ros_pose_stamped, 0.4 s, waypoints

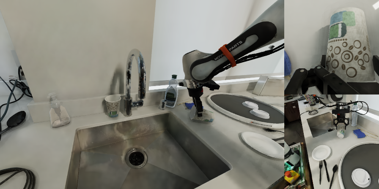R 524 16 49, -20 -27 -94, -82 57 1, 78. Camera 122 550 395, 84 -36 -40, -37 -93 5
pose: {position: {x: 0.5236, y: 0.0156, z: 0.0488}, orientation: {x: 0.459, y: -0.871, z: 0.074, w: 0.156}}
gripper: {position: 0.0784}

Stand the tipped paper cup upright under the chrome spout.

pose: {position: {x: 0.5279, y: 0.0178, z: 0.0434}, orientation: {x: 0.457, y: -0.871, z: 0.085, w: 0.161}}
